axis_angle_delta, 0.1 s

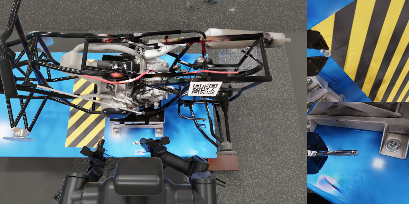R 309 25 85, 27 38 -88, -91 -21 -37, 10. L 318 325 58, 63 10 -77, 66 -59 46, 14. Camera 70 -50 1626, 33 0 -94, 0 -100 0

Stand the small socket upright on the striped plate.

right position: 0.0 0.0 0.0; rotation: 0.81 0.48 0.35 0.1; gripper: 0.0
left position: 0.0 2.1 -0.8; rotation: 0.83 0.13 -0.54 17.1; gripper: 0.0
